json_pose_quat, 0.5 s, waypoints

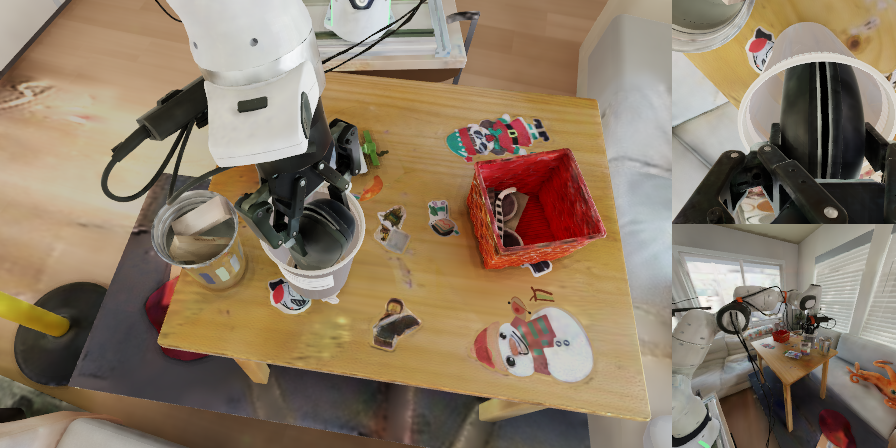R 775 -85 135, 22 18 -96, -73 68 -4, 66. Camera 989 -67 557, -46 0 -89, 1 100 -1
{"arm": {"position": [0.775, -0.085, 0.135], "rotation": [0.138, -0.400, 0.906, 0.037], "gripper": 0.066}}

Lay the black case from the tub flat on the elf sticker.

{"arm": {"position": [0.767, -0.078, 0.310], "rotation": [0.230, -0.396, 0.889, -0.017], "gripper": 0.025}}
